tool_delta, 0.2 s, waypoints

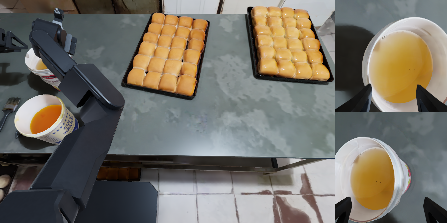R -440 501 555, -37 79 49, 91 42 2, 81. L -618 520 569, 39 83 40, 92 -37 -12, 49. Camera 754, -1 89 46, 100 1 0

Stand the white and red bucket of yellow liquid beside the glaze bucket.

R499513518497498505499 L502495498500500494501
